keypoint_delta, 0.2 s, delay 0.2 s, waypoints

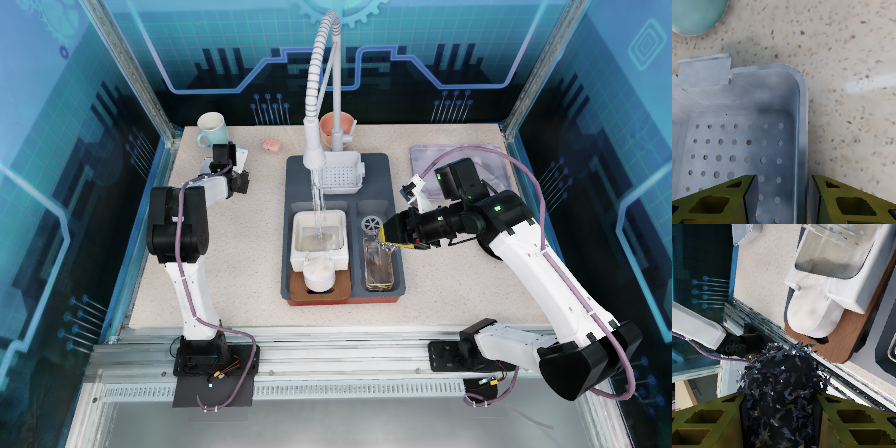R 99 665 353, -79 61 5, 61 76 21, 31. L -320 900 693, -15 74 66, 96 28 -9, 28. Camera 940, -1 86 50, 100 1 0

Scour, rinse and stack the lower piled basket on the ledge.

R500500500518523506482477493 L500510507508503497500501500
